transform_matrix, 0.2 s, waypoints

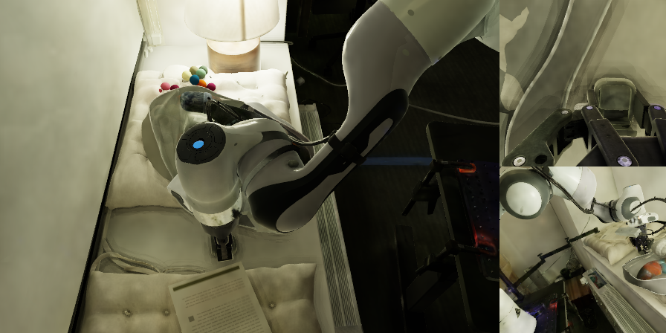R 681 155 15, -4 -5 -100, -27 96 -4, 38. Camera 582 513 744, 8 -62 -78, -99 -13 0
matrix: -0.962 -0.272 -0.037 0.681 -0.270 0.961 -0.052 0.155 0.049 -0.040 -0.998 0.015; gripper: 0.038

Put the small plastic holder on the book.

matrix: -0.961 -0.272 -0.038 0.679 -0.270 0.961 -0.052 0.156 0.050 -0.040 -0.998 0.063; gripper: 0.000
